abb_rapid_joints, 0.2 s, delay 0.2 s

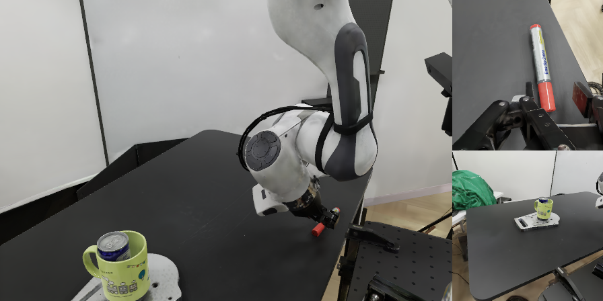R joints -12 34 -25 -142 -97 154 -7, 256 -342 46, -23 -64 -74, -94 34 0, 47. Camera 155 371 540, 40 -82 -42, -90 -44 0
MoveAbsJ [-12.1,34.2,-25.4,-141.5,-97.2,153.8,-6.6], vmax, fine, tool0;
g_MoveTo 46.7;

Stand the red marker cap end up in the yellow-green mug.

MoveAbsJ [-13.5,39.3,-24.2,-137.9,-99.0,155.0,-3.8], vmax, fine, tool0;
g_MoveTo 46.4;
